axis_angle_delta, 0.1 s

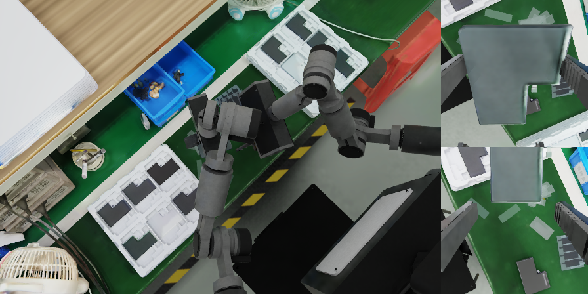R 428 -2 267, 27 37 -89, 90 -41 11, 56. L 470 61 259, 10 -3 -99, 90 -43 10, 65. Camera 268 208 1187, 18 -17 -97, -70 -72 0

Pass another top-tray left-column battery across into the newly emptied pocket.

right position: 0.0 -0.1 0.1; rotation: 0.55 -0.62 0.56 0.4; gripper: 5.6
left position: 0.0 0.0 0.0; gripper: 5.4
